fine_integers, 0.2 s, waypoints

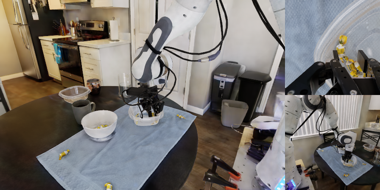R 525 -76 37, -16 -1 -99, 98 -8 -16, 36. Camera 130 571 502, 53 -74 -41, -82 -58 -1
52497,-7563,3686,-22317,-20566,1988,3616

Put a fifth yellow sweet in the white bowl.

52347,-6904,3682,-22276,-20396,1625,3561
